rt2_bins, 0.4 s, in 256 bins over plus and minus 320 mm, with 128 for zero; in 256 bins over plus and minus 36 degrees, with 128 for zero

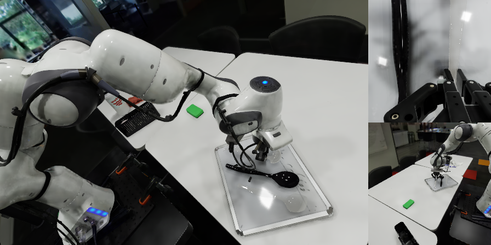R 541 -340 30, -4 14 -99, 96 29 0, 12. Camera 222 -619 684, 30 71 -64, 66 -64 -40

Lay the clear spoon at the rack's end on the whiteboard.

0 128 128 128 128 128 128 159
